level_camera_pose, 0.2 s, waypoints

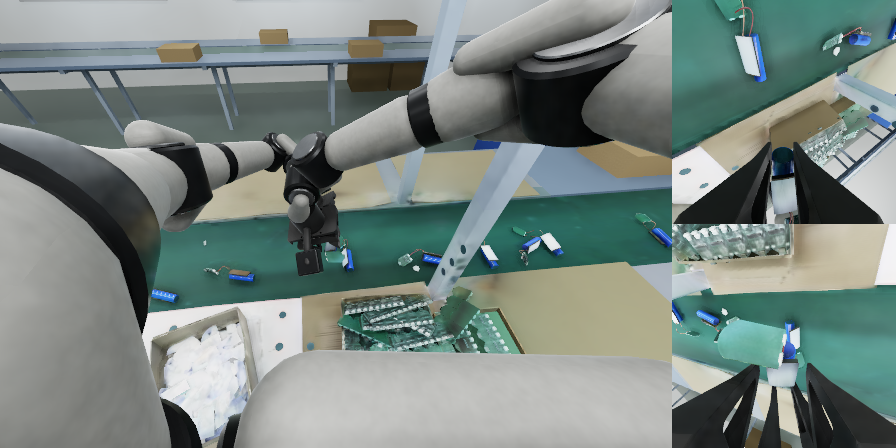R -15 438 358, 35 93 13, -94 35 3, 42. L -5 464 417, 52 82 -25, 84 -54 0, 19. Base. Camera 612, 0 72 70, 100 0 0
R496610340535593513406535503042 L499616354552582475584446500019 B500500500

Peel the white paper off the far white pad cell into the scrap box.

L499616354552581474584446500000
